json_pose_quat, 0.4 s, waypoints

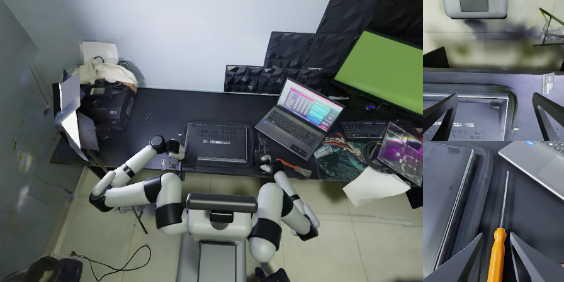R 471 -231 53, 74 8 -66, 16 -99 6, 34. L 305 173 148, -1 -4 -100, -2 100 -4, 89. Camera -170 23 1191, 52 2 -85, 6 -100 1
{"right": {"position": [0.471, -0.231, 0.053], "rotation": [0.008, -0.908, -0.084, -0.410], "gripper": 0.034}, "left": {"position": [0.305, 0.173, 0.148], "rotation": [0.003, 0.008, -1.000, 0.019], "gripper": 0.089}}

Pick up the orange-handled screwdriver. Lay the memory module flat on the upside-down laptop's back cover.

{"right": {"position": [0.479, -0.235, 0.048], "rotation": [0.004, -0.902, -0.025, -0.432]}}
